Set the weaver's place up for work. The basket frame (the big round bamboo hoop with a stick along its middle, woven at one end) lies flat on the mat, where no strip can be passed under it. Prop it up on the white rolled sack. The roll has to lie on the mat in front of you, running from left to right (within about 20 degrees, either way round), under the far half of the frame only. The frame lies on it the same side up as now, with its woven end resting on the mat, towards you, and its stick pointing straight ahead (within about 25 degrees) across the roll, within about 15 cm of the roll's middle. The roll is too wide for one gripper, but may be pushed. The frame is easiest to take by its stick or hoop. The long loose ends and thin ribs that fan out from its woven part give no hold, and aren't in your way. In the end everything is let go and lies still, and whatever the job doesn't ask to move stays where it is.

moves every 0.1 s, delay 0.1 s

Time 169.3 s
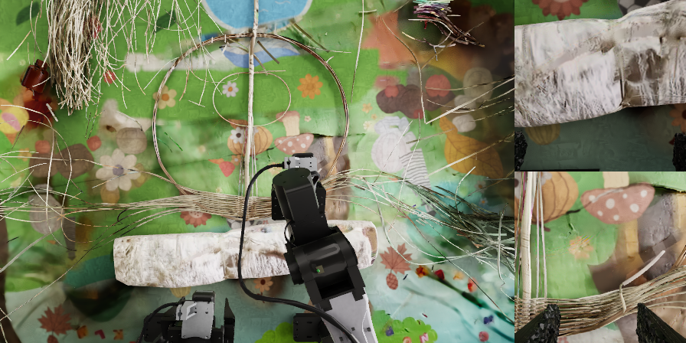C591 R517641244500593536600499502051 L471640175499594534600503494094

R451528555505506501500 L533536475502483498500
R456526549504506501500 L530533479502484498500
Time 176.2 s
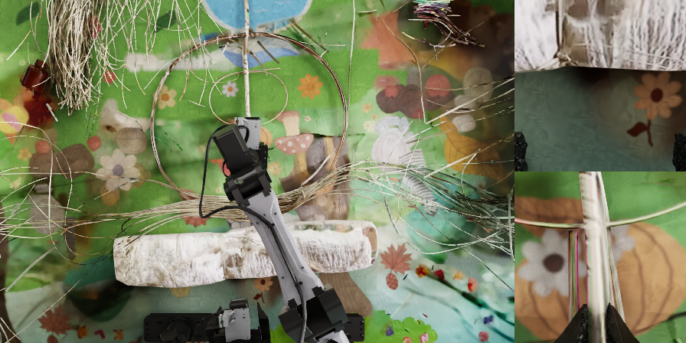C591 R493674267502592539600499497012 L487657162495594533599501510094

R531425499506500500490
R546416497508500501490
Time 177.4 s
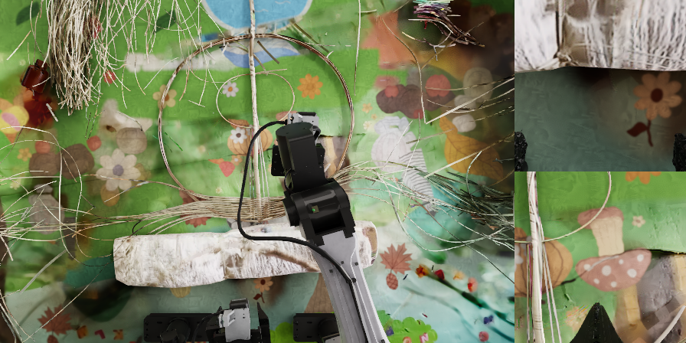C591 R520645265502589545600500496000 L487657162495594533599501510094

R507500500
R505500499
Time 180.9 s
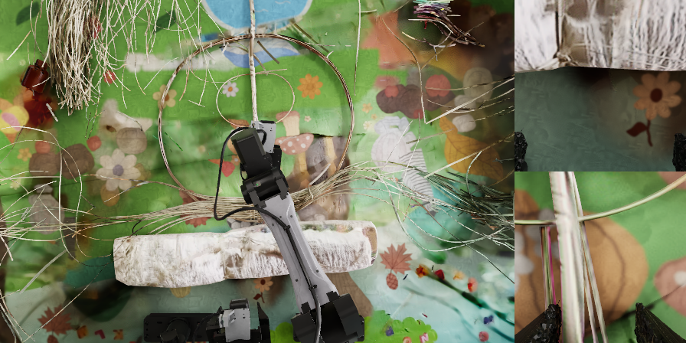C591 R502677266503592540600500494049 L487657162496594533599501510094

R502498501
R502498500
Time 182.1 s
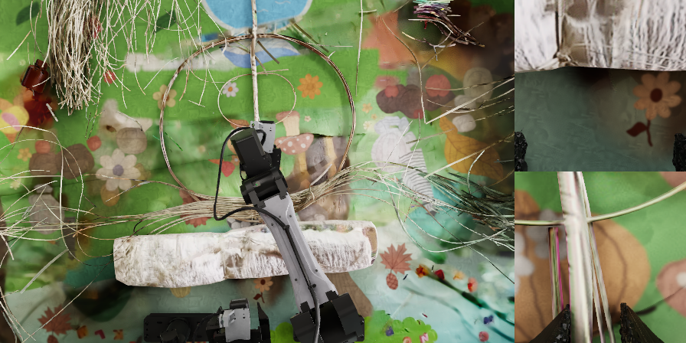C591 R502677266503592540600500494022 L487657162496594533599501510094

R490493500501497500487
R491493501501498501488
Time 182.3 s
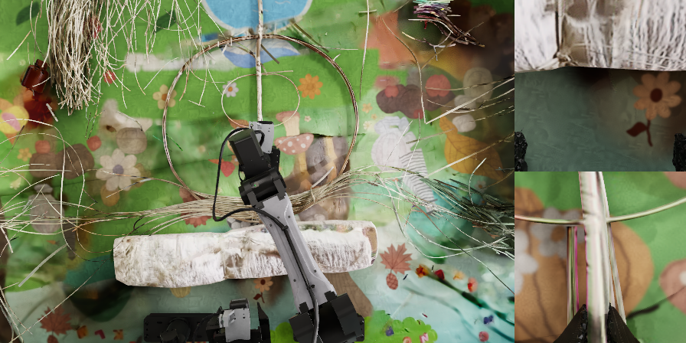C591 R501677266503591540600499494012 L487657162496594533599501510094

R492493501501498501488
R492493501
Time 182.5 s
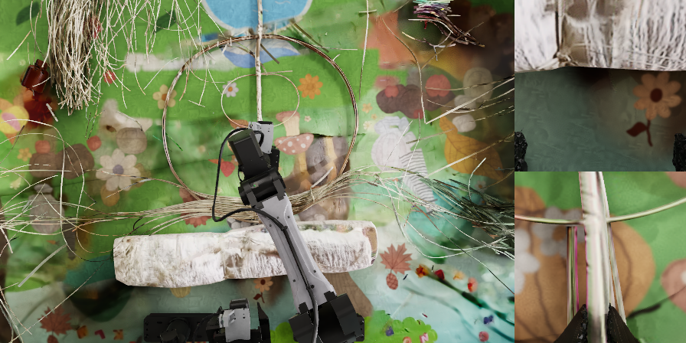C591 R501677265503591540600499494012 L487657162496594533599501510094

R492493501
R492493501
R493493502
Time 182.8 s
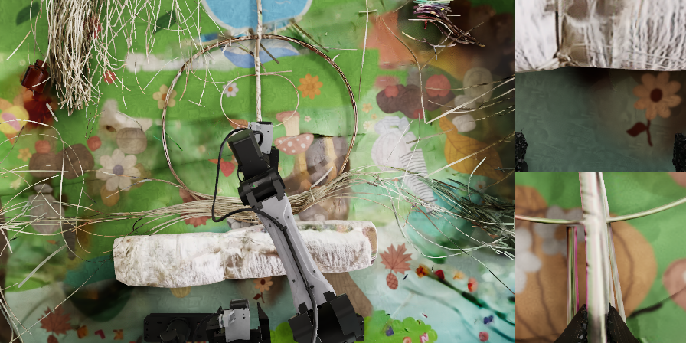C591 R500677265503591540600499495012 L487657162496594533599501510094

R496489502
R499486503
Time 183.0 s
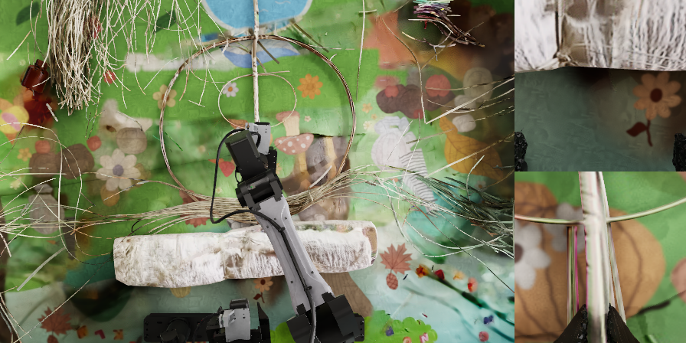C591 R499677265503591541600499496012 L487657162496594533599501510094

R501480503
R501475502
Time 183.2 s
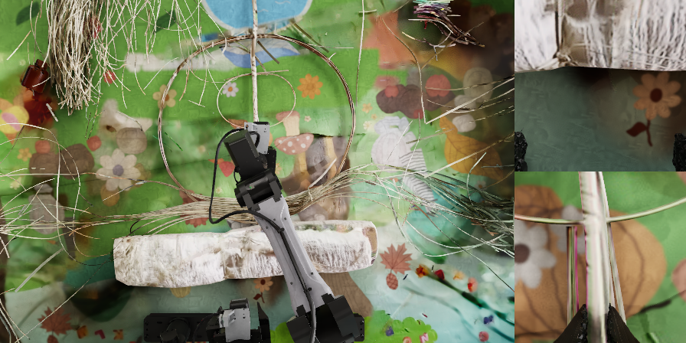C591 R499676265502591541600499496012 L487657162496594533599501510094

R501474502
R502474501
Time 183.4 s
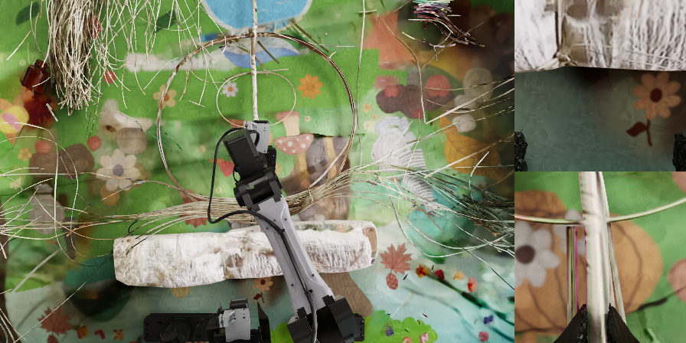C591 R498674265503591540600499496012 L487657162496594533599501510094

R502478501
R502481501
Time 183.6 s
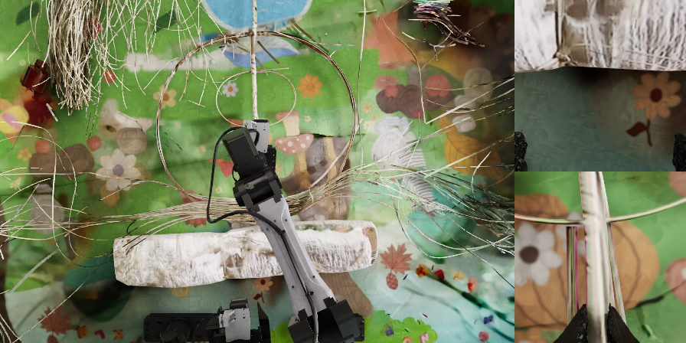C591 R498673265503592540600499496012 L487657162496594533599501510094

R502482502
R501482503
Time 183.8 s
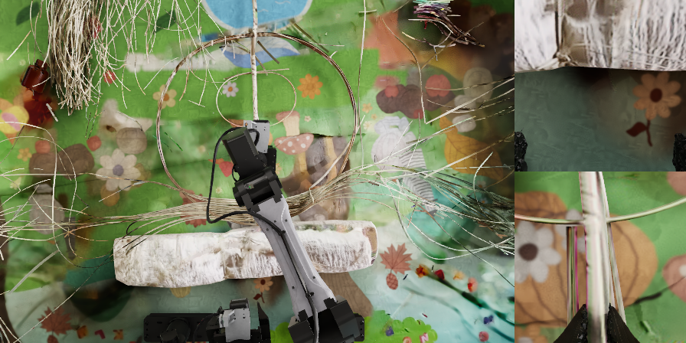C591 R499672265503592539600498496012 L487657162496594533599501510094

R501482504
R501482504503500502490
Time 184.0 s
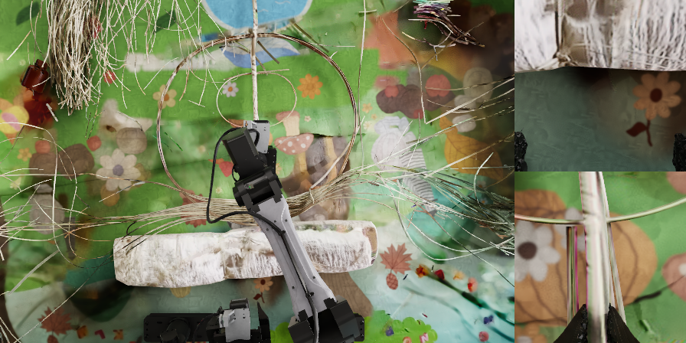C591 R499672265503592539600498496012 L487657162496594533599501510094

R501482504503500502490
R501484503
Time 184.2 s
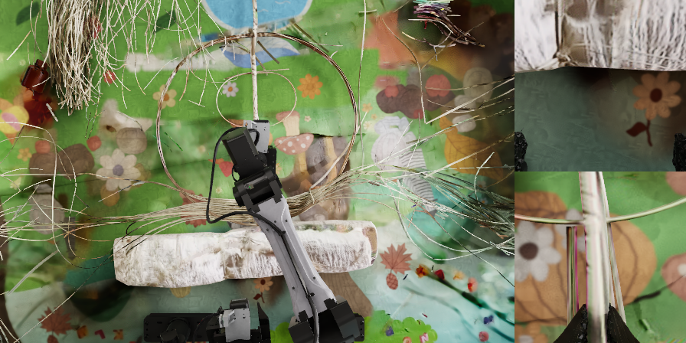C591 R499672265503592539600498496012 L487657162496594533599501510094

R500487503
R499493502
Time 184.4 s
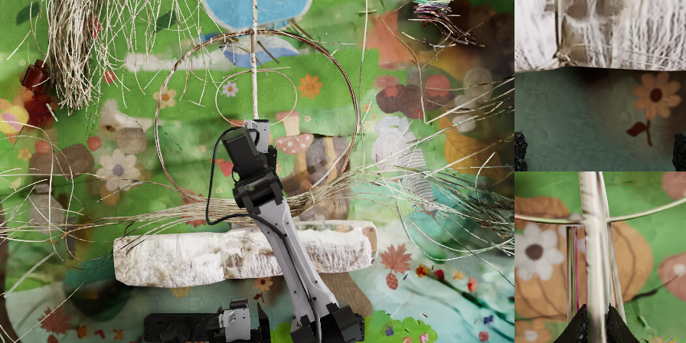C591 R498669265502591540600499496012 L487657162496594533599501510094

hold
R500503499
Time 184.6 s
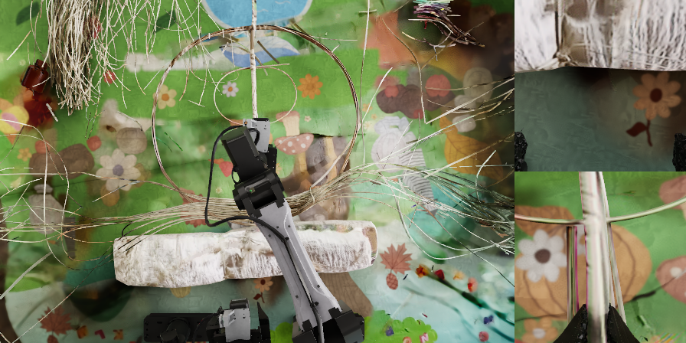C591 R498667266501591542600500496012 L487657162496594533599501510094

R500504499
R501504499
R501504499
R501504499
R501503499
R501503499
R501504499
R501503499
R502497499
R502491500
R505479500
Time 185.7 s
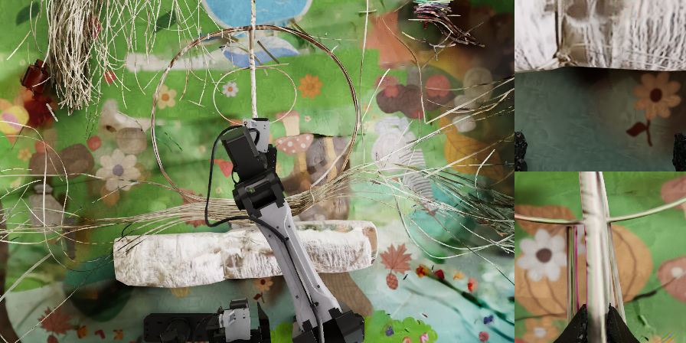C591 R498667265501591541600500497012 L487657162496594533599501510094

R507466501501501500490
R517455502503501500490
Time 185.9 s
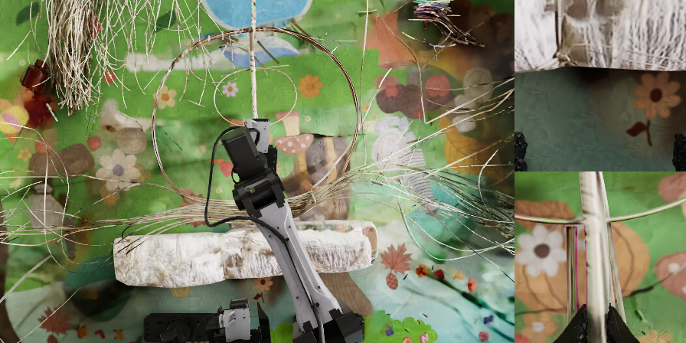C591 R498666265502592540600499497012 L487657162496594533599501510094

R527449499504502500490
R538448497504502499490
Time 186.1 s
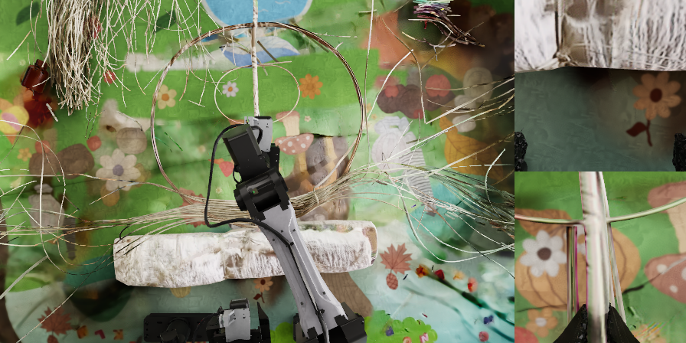C591 R500661265502591541600500496012 L487657162496594533599501510094

R545451496504502499490
R552464493
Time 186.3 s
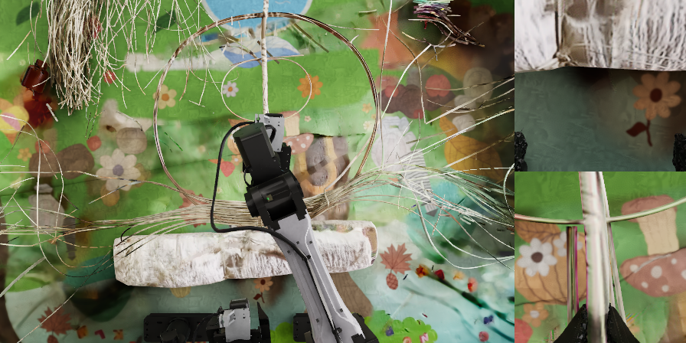C591 R506652266502590544600500495012 L487657162496594533599501510094

R557479488500500499490
R563493484
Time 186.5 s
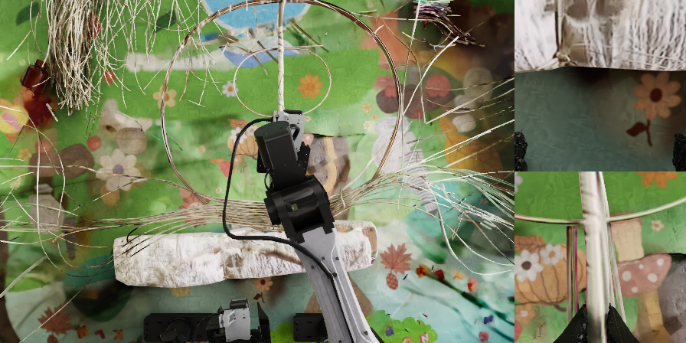C591 R515644266503588547600501493012 L487657162496594533599501510094

R565499485
R565498489
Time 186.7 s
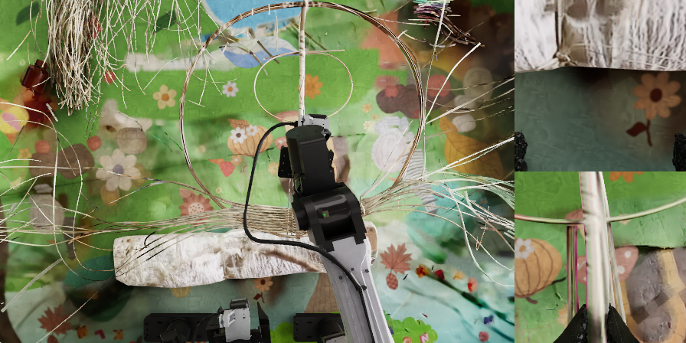C591 R527643263504590544600500491012 L487657162496594533599501510094

R563495493503497500490
R561493495504496501490 L504504501
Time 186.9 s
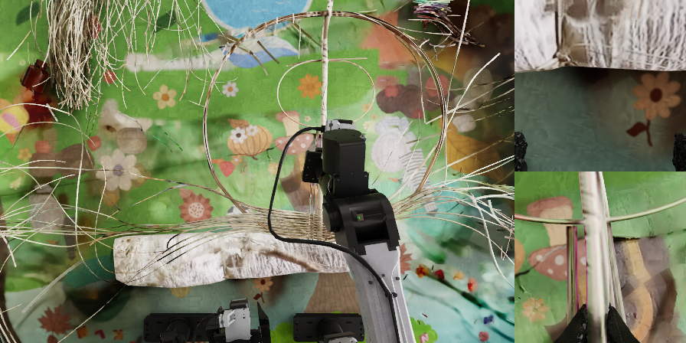C591 R539644260506591542599498490012 L487657162496594533599501510094

R560492496505495501490 L508508502
R560492497505495501490 L517517504
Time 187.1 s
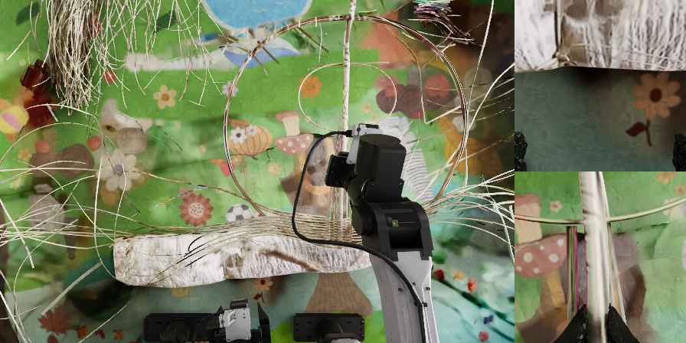C591 R551643258506591541599499489012 L488657163495594533599501510094

R561494497505495500490 L525524505
R560495496504494500490 L532530507
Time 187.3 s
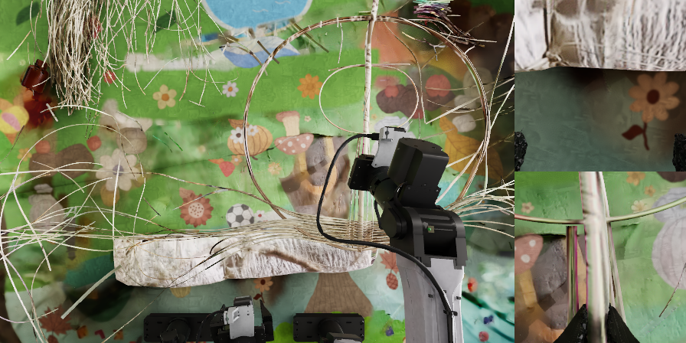C591 R562642256506591542599499488012 L490660163494594533599502510094

R560495496504494500490 L537532509
R555495497504494501490 L534526514501500496500
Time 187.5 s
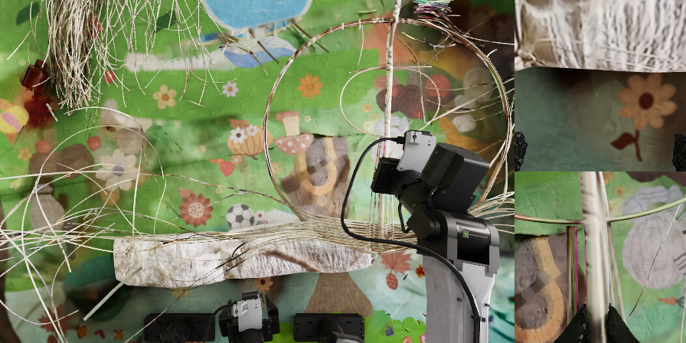C591 R574641254506590542599499488012 L494665164492594533599505510094

R551494499504494501490 L531519519502500495500
R540494502503494501490 L520509524502501495500
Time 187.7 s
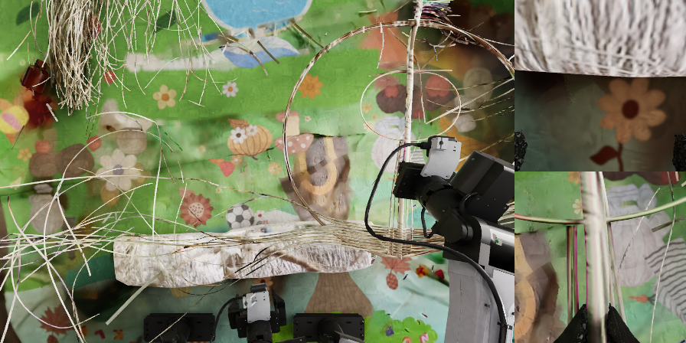C591 R585640252506590544599499488012 L498670165492594532599504511094

R532500503501494501490 L512504527501502497500
R520510504499494503490 L506501533501503499500
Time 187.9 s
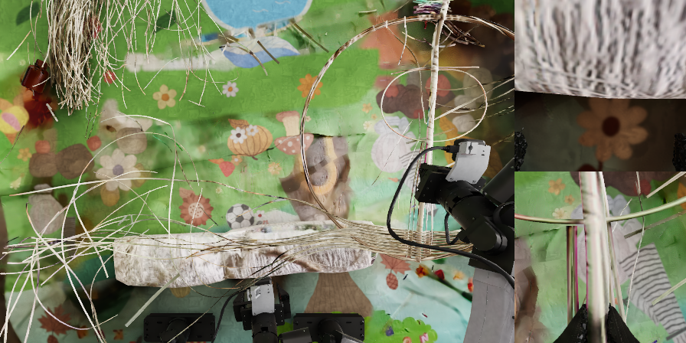C591 R593636252507588547599498488012 L501672169494594533599502513094

R513517503497495504490 L504501536501504500500
R504518505497496504490 L503501540500505500500
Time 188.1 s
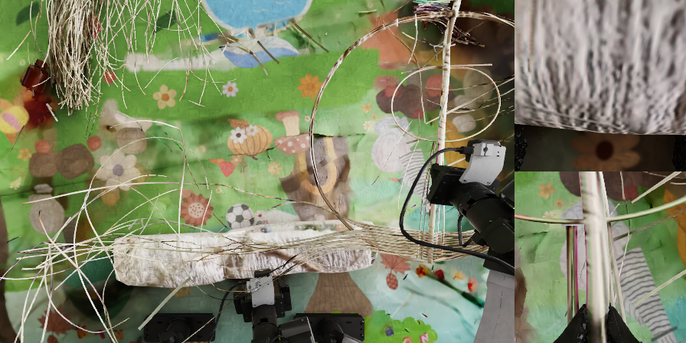C591 R597635251507588548599498490012 L501671174495594533599501513094

R501515506498497504490 L501501547501505501500
R499512507499498503490 L501499551503504500500
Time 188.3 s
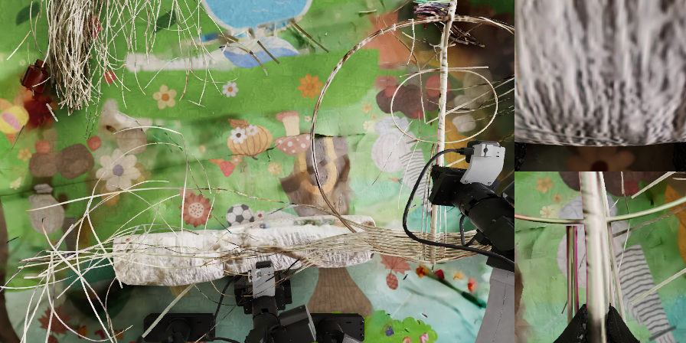C591 R597636251506588547600498491012 L501672179495595530599501512094

R500512508499498503490 L502499550504505500500
R500512508499498503490 L504498539505506500500
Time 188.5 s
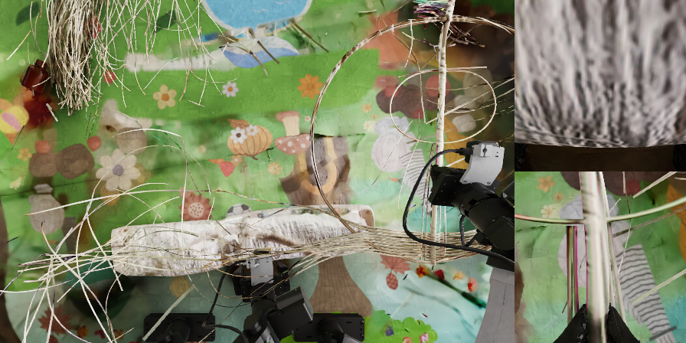C591 R597636251505588547600498492012 L500672186495596529599502512094

R500512508499499503490 L505498532505505500500
R500511506499499503490 L507497522505504499500
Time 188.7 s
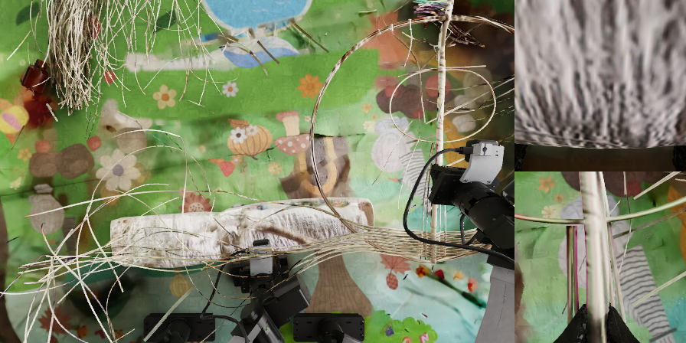C591 R597637252505588547600499492012 L500673190494596529599503510094

R500507503 L507497518505503498500
R500501502 L508496515505502498500
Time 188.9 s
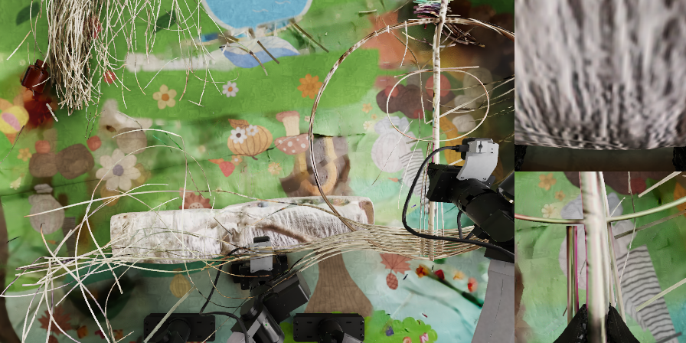C591 R597639252503589545600500493012 L499673191494596529600504509094

R501498501 L508496514505502498500
R501498501 L508496514505502498500
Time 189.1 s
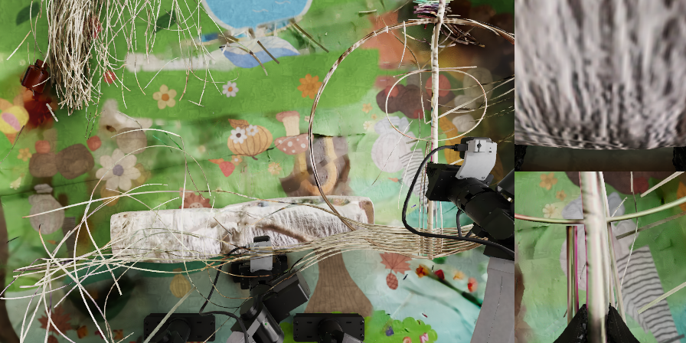C591 R597640253502589546600501493012 L499673192494596529600504509094

L508496514505502498500
L508496513505501497500
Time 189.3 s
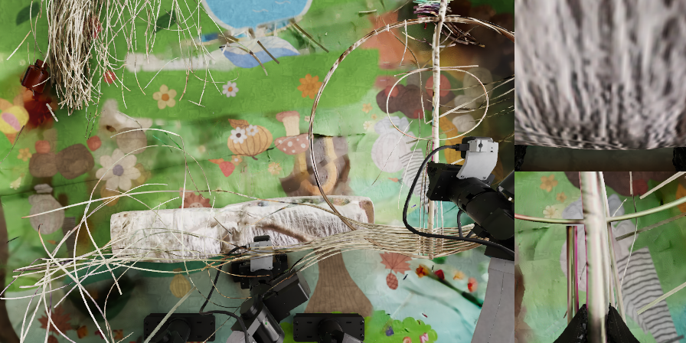C591 R597639253502589546600501493012 L499673192494596529600504508094

L507496511505501497500
L506496508504501498500
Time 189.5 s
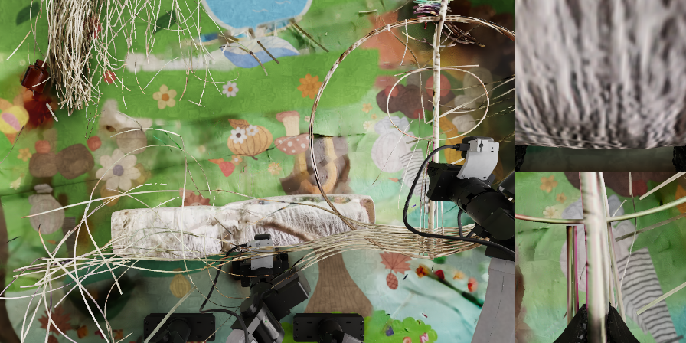C591 R597639253502589546600501493012 L500673193495595530600503508094

L504497505503500499500
L502498502
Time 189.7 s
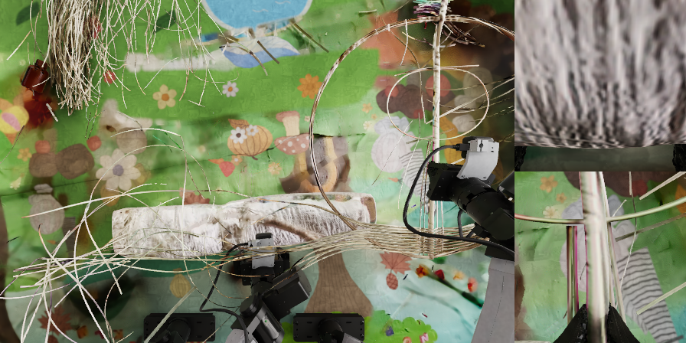C591 R597639253502589546600501493012 L501672195496595532600502507094

hold
hold
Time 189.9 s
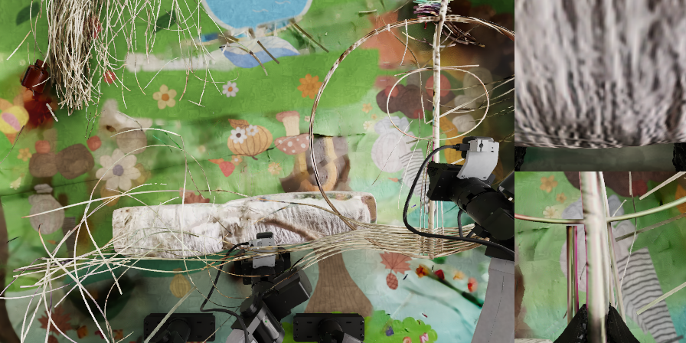C591 R597639253502589546600501493012 L501672195497594533600501507094

hold
hold
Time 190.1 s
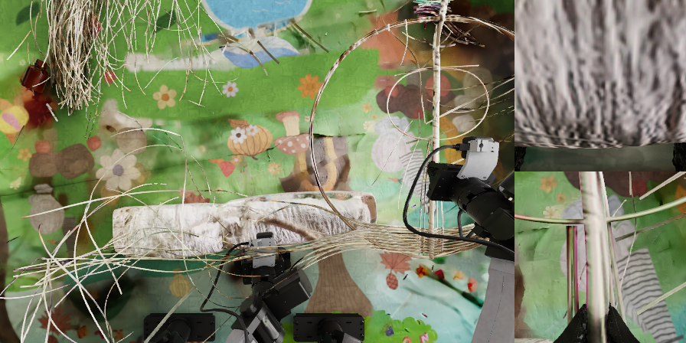C591 R597639253502589546600501493012 L501672195497594533600501507094

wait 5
L498500499
L498500506
L499500512
L500500524500501500500
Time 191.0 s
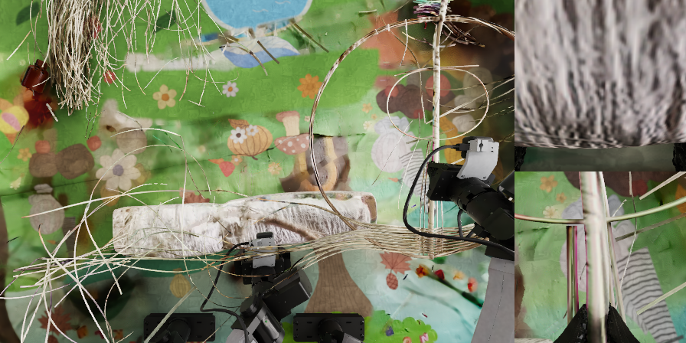C591 R597639253502589546600501493012 L502672196497594533600501507094

L500501535499502500500
L500501547499504500500
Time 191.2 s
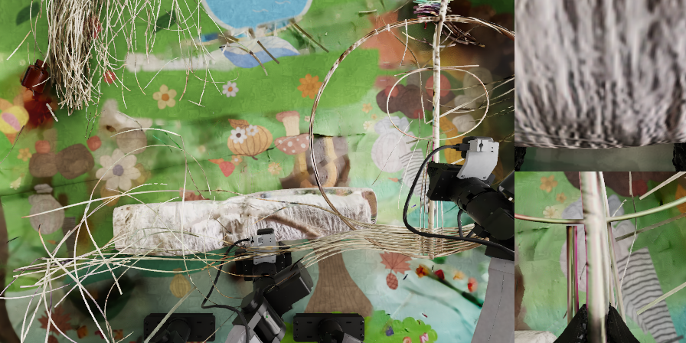C591 R597639253502589546600501493012 L502672199496594534600501508094

L502501554499505500500
L503502557499506500500
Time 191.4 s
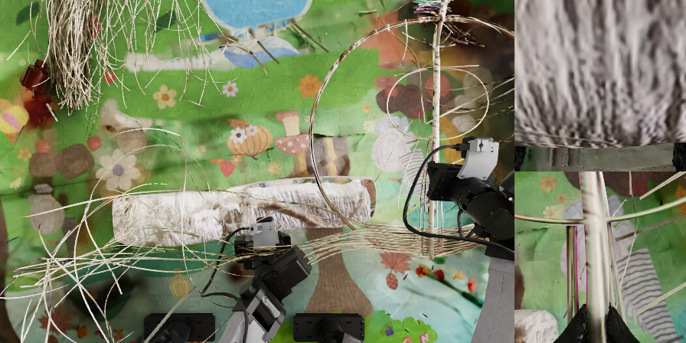C591 R597639253502589546600501493012 L502672207496594534600501509094

L505502557499508500500
L505502555498509500500
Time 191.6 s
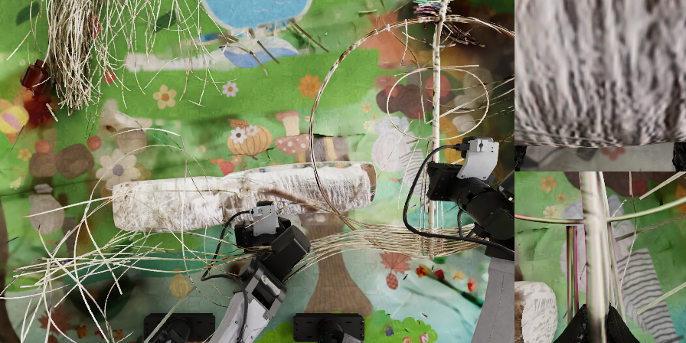C591 R597639253502589546600501493012 L502672217495594534600502509094

L505502554498509499500
L504502552497509499500
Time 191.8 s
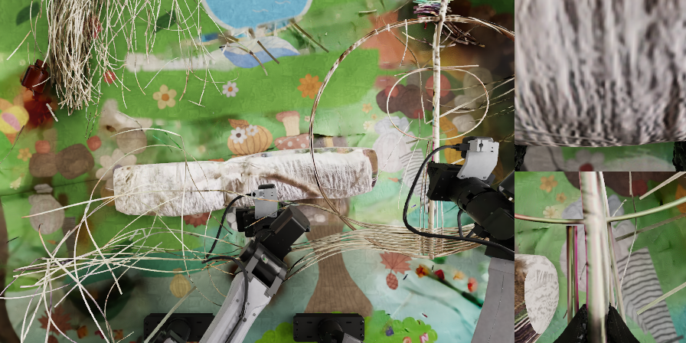C591 R597639253502589546600501493012 L503672228496593536600501507094

L502503549496509500500
L501505542495508500500
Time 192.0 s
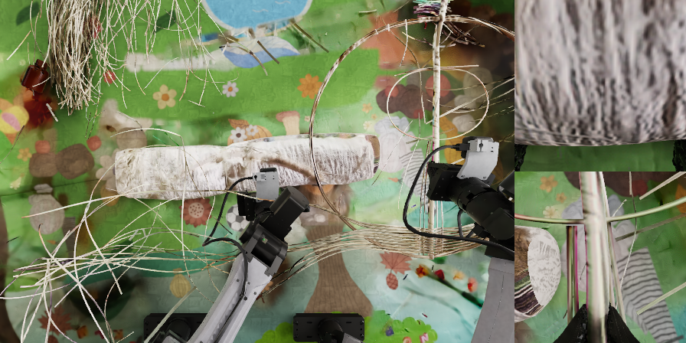C591 R597639253502589546600501493012 L504671238497593537600501505094

L501506535494508500500
L500506521494507500500
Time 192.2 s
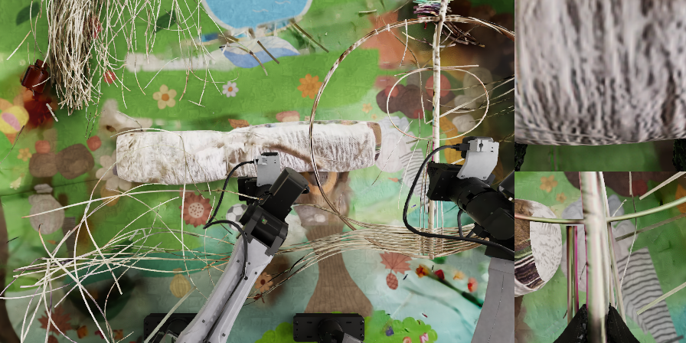C591 R597639253502589546600501493012 L504671246498593538600501504094

L500507512494506500500
L499507502494505500500
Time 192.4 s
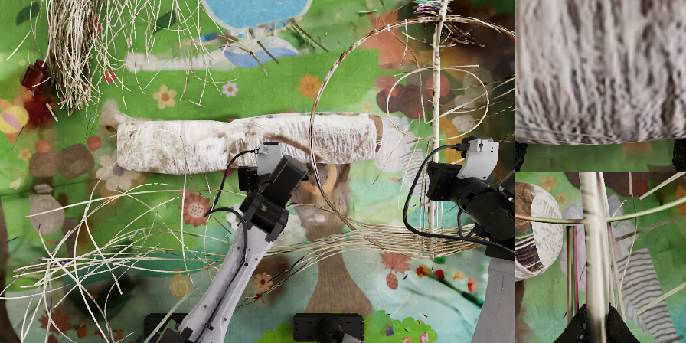C591 R597639253502589546600501493012 L504671251498593538600501502094

L499507497494505500500
L500507495494504499500
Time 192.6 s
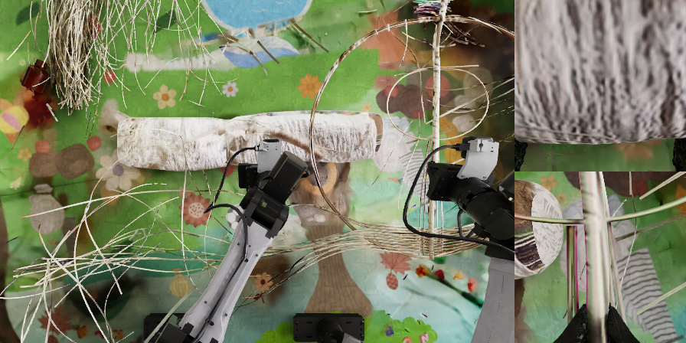C591 R597639253502589546600501493012 L504671252497593537600502501094

L500507495495504499500
L500507495495504498500
